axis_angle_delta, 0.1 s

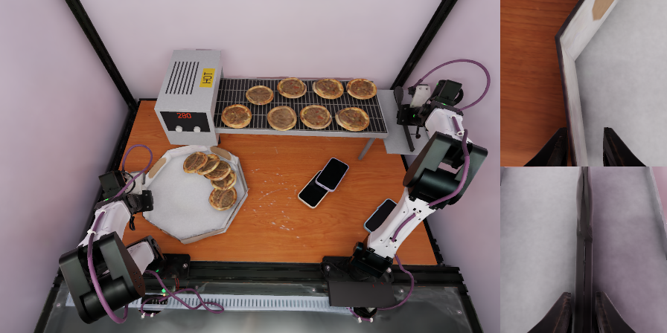R 497 -512 162, 71 -5 -70, -6 -100 0, 14. L 212 386 37, 50 8 -86, 15 -99 0, 23. Camera -147 1 851, 52 2 -85, 2 -100 -2

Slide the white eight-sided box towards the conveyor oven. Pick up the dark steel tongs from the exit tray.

right position: -0.8 0.3 2.6; rotation: 0.58 -0.43 0.69 1.4; gripper: 0.0
left position: -0.8 -0.4 1.1; rotation: -0.29 0.96 0.00 2.2; gripper: 4.0
